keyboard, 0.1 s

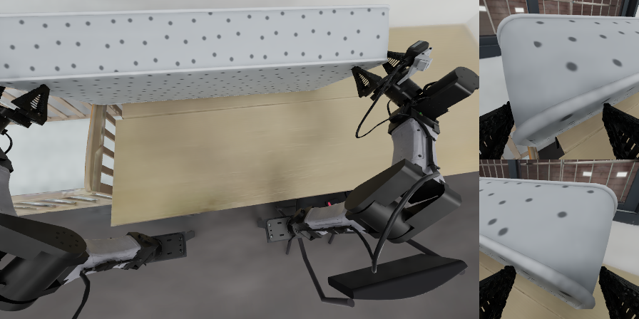R 377 390 409, -57 4 82, 82 -7 57, 94. L -468 394 301, 33 5 94, 94 8 -33, 94. Camera 711, 6 95 31, 100 -7 0

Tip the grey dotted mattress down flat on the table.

R> r2 L> a2 r1 q1
